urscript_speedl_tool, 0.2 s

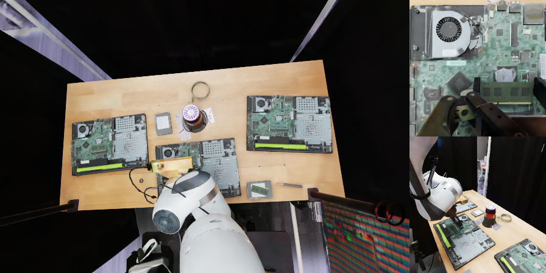R -143 814 5, -4 93 37, 100 0 9, 66. Camera 861, -8 98 17, 100 8 0

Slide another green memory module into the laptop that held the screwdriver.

speedl(in_tool([-0.016, 0.002, 0.009, 0.00, 0.00, 0.00]), a=5)
rq_move(111)
